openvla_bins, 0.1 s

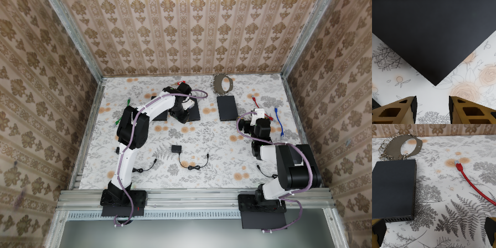R 323 -27 1021, 4 -58 81, 100 0 -5, 93. L -27 -28 1087, 12 39 91, 79 52 -33, 31. Camera 975, -3 -50 -86

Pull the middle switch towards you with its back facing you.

128 128 128 128 128 128 255 128 128 128 128 128 128 83
